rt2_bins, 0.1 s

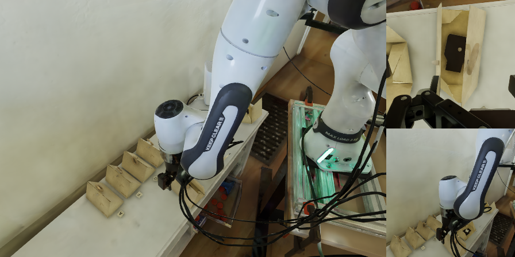R 458 229 68, -1 1 -100, 44 90 0, 88. Camera 298 571 764, 19 -64 -75, -96 -29 0

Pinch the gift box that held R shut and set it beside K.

0 125 129 128 128 128 128 0
